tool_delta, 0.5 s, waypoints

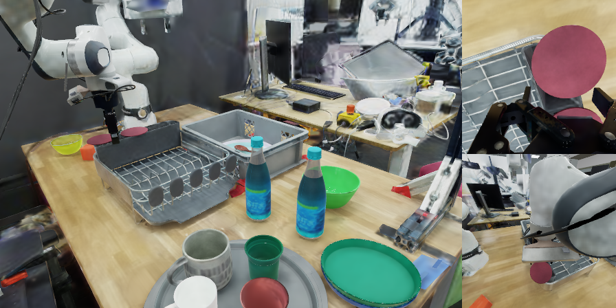R -402 363 938, -1 100 0, -38 -1 92, 87. Camera 515, -2 42 91, 100 6 0

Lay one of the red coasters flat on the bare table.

R504496505501499499499
